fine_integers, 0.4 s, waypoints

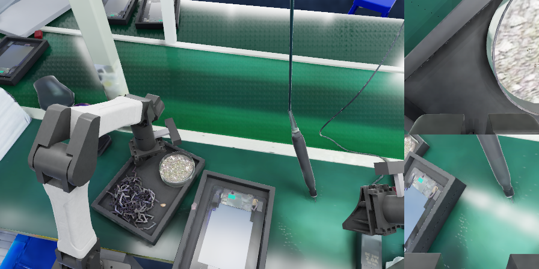R 184 -327 145, 28 57 -77, 44 -79 -42, 20. L 322 259 25, -3 0 -100, -86 -52 2, 1. Camera -79 -24 771, 59 11 -80, 18 -98 0
18381,-32750,14540,-24973,-4800,-5505,2025,32167,25939,2533,27219,-15357,-331,94

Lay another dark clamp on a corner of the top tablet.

18428,-32752,14571,-24998,-4766,-5455,2020,32774,25940,6761,27309,-15406,-195,0
